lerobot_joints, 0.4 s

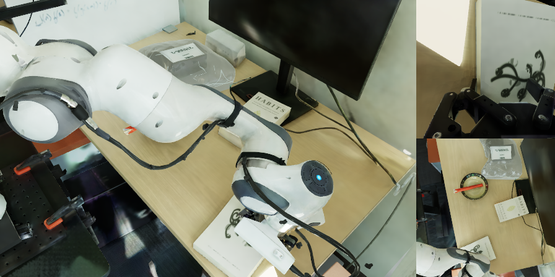R joints -37 65 -11 -67 22 118 -68, 516 -459 26, -5 25 -97, -19 95 26, 88. Camera 137 -711 861, 44 52 -73, 77 -64 0
{"j1.pos": -37.3, "j2.pos": 64.7, "j3.pos": -10.7, "j4.pos": -66.8, "j5.pos": 22.0, "j6.pos": 117.9, "j7.pos": -68.1, "grip.pos": 100}

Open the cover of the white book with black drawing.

{"j1.pos": -35.7, "j2.pos": 57.1, "j3.pos": -11.0, "j4.pos": -76.0, "j5.pos": 22.2, "j6.pos": 119.4, "j7.pos": -68.3, "grip.pos": 100}
